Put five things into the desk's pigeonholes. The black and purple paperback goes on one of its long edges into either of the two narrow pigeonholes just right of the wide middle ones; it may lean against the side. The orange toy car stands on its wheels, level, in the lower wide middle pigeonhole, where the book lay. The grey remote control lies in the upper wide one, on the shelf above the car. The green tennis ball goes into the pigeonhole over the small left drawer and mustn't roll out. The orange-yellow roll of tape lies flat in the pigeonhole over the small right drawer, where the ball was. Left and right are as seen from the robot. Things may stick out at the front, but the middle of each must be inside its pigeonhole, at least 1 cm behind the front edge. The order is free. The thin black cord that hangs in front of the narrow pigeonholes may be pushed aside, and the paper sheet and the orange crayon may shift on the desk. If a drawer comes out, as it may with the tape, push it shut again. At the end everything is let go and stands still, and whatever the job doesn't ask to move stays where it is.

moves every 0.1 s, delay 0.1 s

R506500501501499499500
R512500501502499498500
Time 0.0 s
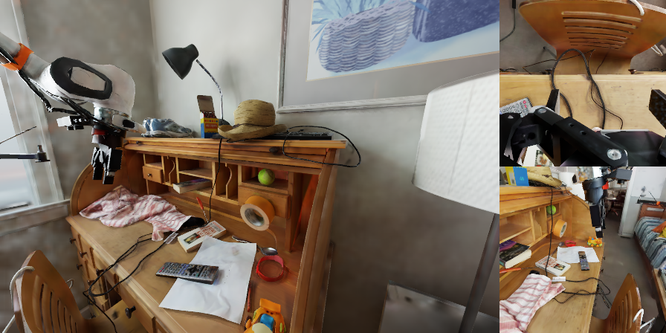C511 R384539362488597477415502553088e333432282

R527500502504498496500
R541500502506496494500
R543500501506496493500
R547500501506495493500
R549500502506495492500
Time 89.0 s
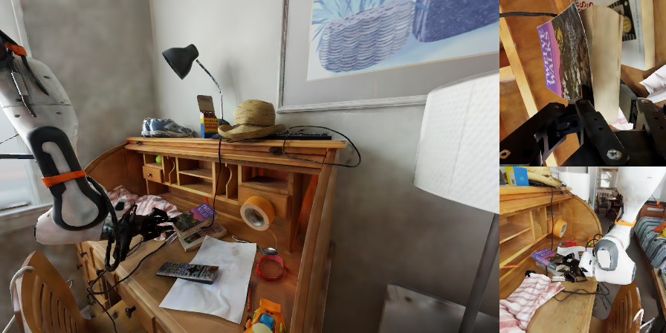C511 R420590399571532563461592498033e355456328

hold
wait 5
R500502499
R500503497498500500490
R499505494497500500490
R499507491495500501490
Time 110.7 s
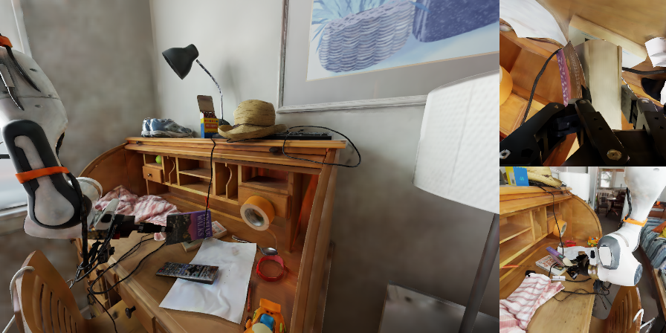C511 R421590387581536546442540571034e349453327

R488498497516503509490e513494488
R490498495512502508490
R491498494509501506490
R490499494506500505490
R490499495504499504490e503495492
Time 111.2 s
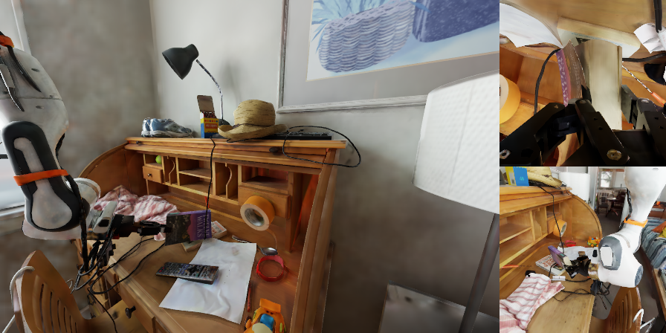C511 R421589388581535547444524579034e353453325

R489500495503498503490e503495493
R490500495502498503490
R490500494501498502490
R490500495
R492500496
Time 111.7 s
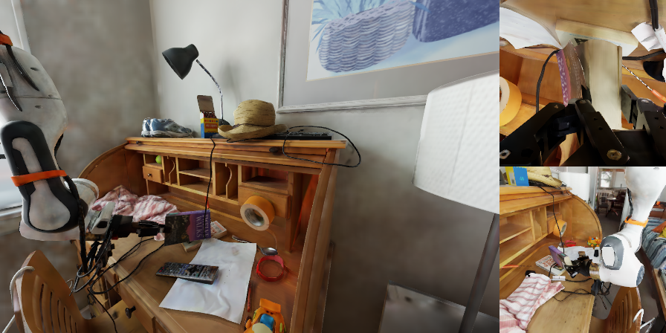C511 R420589387580535548443521579034e354452324

R495500498
hold
hold
R502501501
R502501501
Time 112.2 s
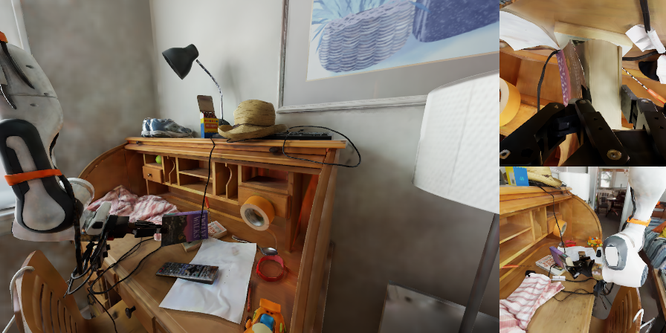C511 R418589386579536549442521579034e353451323

R502501501
R502501501
R502501501
R502501501
R502501501
R502501501
R502501501
R501502501
R501503501501500499490
R501504501e511505501
R500506501501500498490e514508503
R499508500501500497490
R499508499500500497490
R498508499500500497490
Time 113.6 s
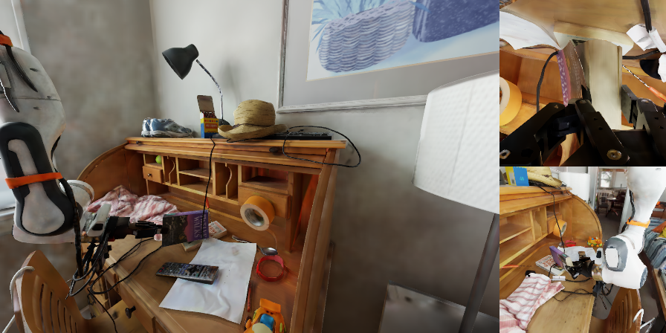C511 R418589386580533550443520580034e356452323

R498507500499500498515e514507501
R499505499499500499515e515505498
R501504499499500499515
R502503498498499499509
R501503498498500499500
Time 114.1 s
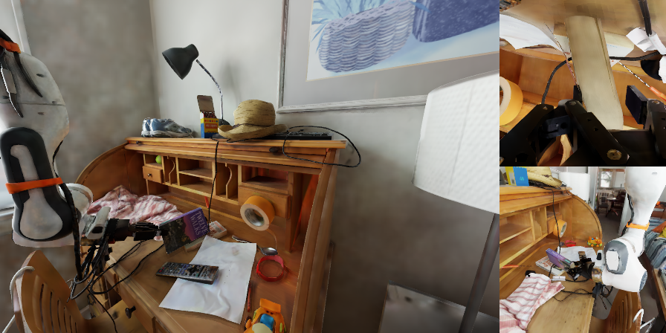C511 R418590386581532550443519580049e359454323

R500503499e512502496
R500501500498503500500e512502495
R502500499498506500500
R503499498497509502500
R504497498497512504500
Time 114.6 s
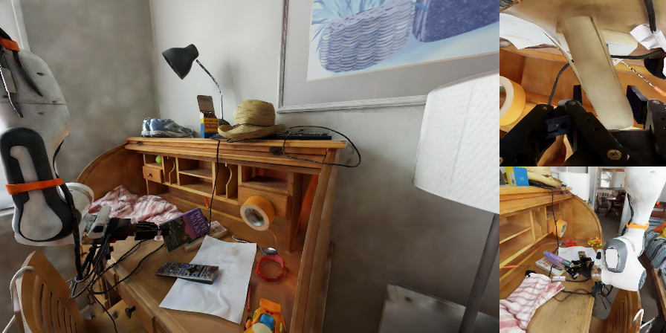C511 R419590386582532548445519582049e362453321

R502497499495513509500
R502496499493513514500e500488482
R502494499491513517500e498484477
R502491497490513519500
R500491496489512520500
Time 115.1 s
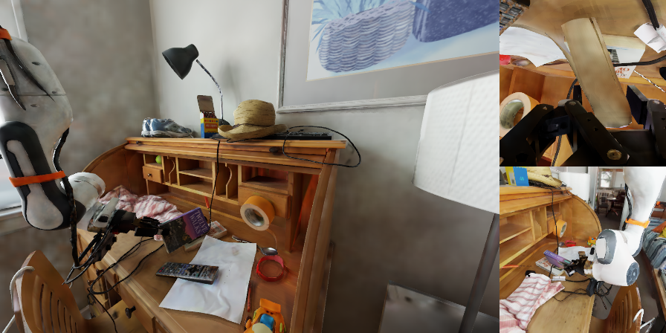C511 R421589385584545532457517588049e362451318

R497492497489511520500
R494494499491508516500
R493496501494505512500
R492499502496502508500
R492501501497501506500
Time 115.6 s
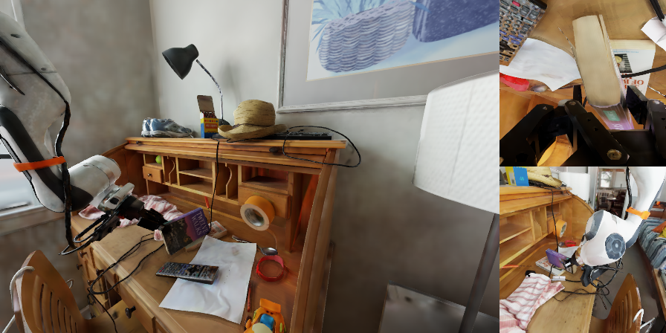C511 R423587384577562517465519592049e361447312

R492501501498500504500
R493500502498500504500
R493500502499500503500
R494499502
R496498501
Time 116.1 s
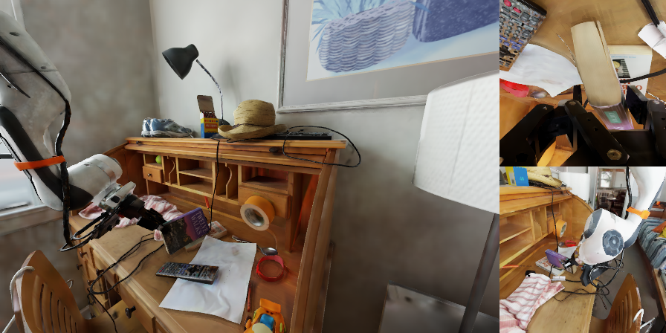C511 R421588384575565515464520591049e361447312

R498498500
hold
hold
hold
hold
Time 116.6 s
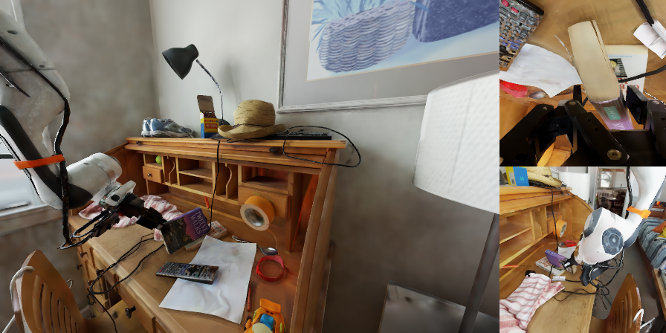C511 R421587384574565515464519591049e361447312

hold
R500501498499499499500
R501501498499497498500
R502501498497493496500
R503502498497489494500
R504502497496486492500
R506502496496484491500
R506502496496484490500
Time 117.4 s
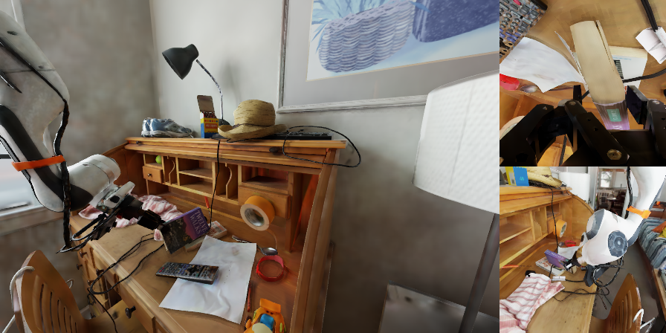C511 R421588384575563521455525586049e361447311

R506502496496484490500
R505502497496483489500
R505502498496482489500
R504502499497484490500
R504502500498487492500
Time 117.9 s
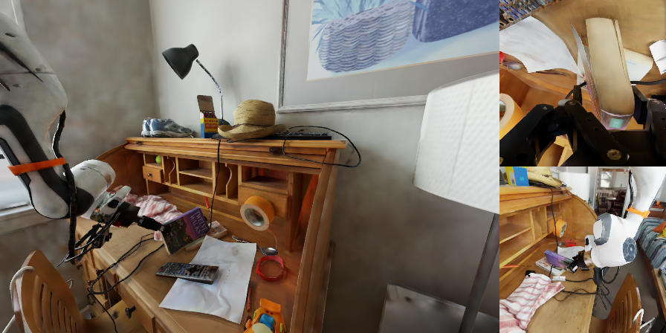C511 R422588383576557532442537572049e362447311

R502501501500492495500
R502501502501495497500
R501501503502497497500
R501500503502498498500
R502501503502499498500
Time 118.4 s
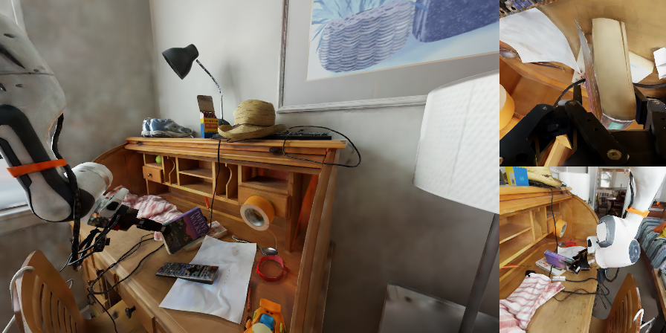C511 R423588382575555537438541566049e362447311

R501501503
R501502503
R500502502
R499503502
R499503502
